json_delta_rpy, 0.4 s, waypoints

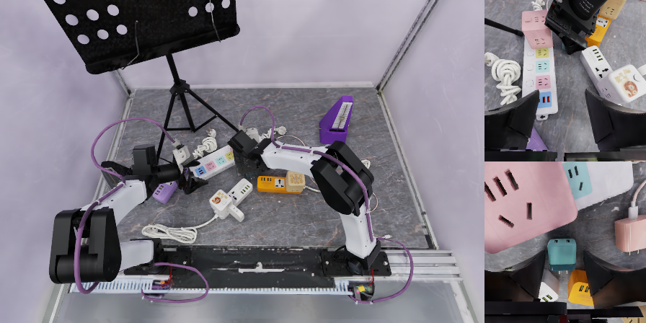R 329 9 18, 49 8 -87, 19 -98 1, 64. L 275 178 98, 39 -85 -36, -91 -42 2, 75. Camera -108 15 850, 49 3 -87, 1 -100 -3

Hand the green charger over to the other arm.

{"right": {"position": {"x": -0.2, "y": 2.9, "z": 3.1}, "rotation": {"roll": 0.4, "pitch": 0.0, "yaw": 0.6}, "grip": 0.73}, "left": {"position": {"x": 0.3, "y": 0.0, "z": 0.3}, "rotation": {"roll": 0.0, "pitch": -0.1, "yaw": 0.0}, "grip": 0.85}}
